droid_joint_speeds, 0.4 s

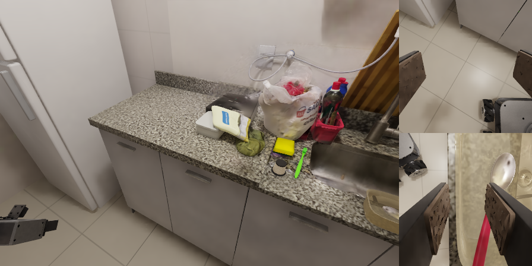R joints 53 -61 -36 -127 85 95 -56, 321 -564 267, 28 15 -95, 87 -46 18, 30. L joints 111 117 -80 -145 12 88 -7, 366 459 196, 56 4 -83, 3 -100 -3, 78. Torso joints 199. Base. Camera 81 -1 716, 82 0 -58, 0 -100 -1

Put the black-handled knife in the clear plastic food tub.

[0.12, 0.14, -0.06, 0.12, 0.05, 0.06, 0.28, 0.62, 0.00, 0.00, 0.00, 0.00, 0.00, 0.00, 0.00, 0.00, 0.000, 0.000, 0.000, 0.000]
